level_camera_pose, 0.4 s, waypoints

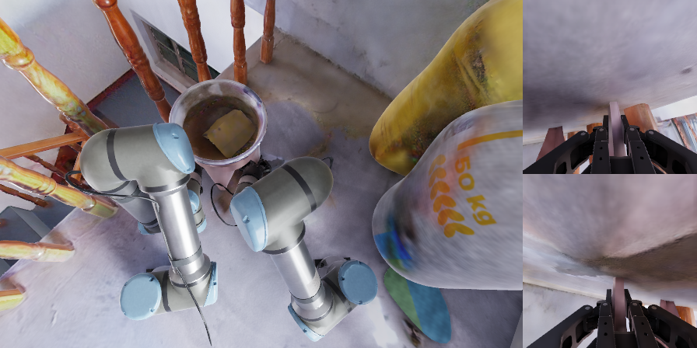R 31 963 413, 19 56 80, -98 18 11, 20. L -236 958 427, -12 56 82, -98 -17 -3, 21. Camera 992, 4 94 33, 100 -5 0
R508741353519556580402518511020 L441740357488556582402483497021

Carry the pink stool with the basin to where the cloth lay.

R508741353520556580402518512057 L441740357489556582401483498056
